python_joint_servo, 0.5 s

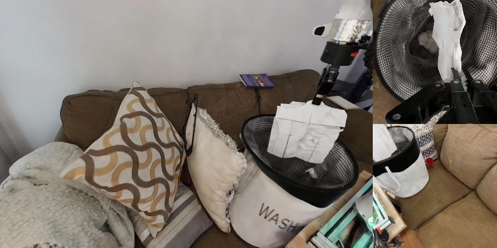R joints -9 -49 24 -151 18 103 -24, 291 109 627, -4 -1 -100, -44 90 1, 9. Camera 77 738 857, 69 -46 -56, -52 -85 7
arm.servo_j([-0.162, -0.847, 0.424, -2.639, 0.322, 1.801, -0.417])
arm.gripper.move(0.009)

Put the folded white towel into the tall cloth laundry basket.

arm.servo_j([-0.150, -0.881, 0.434, -2.690, 0.342, 1.855, -0.402])
arm.gripper.move(0.000)
